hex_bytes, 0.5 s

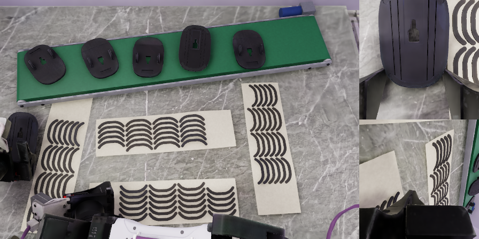R -153 808 179, -26 66 70, 6 -71 70, 0. L -378 843 263, 9 60 79, 99 -1 -11, 79. Camera 863, 2 92 39, 100 -2 0

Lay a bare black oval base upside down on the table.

800800800800800800FFF7ED80580B7F17E57EF000
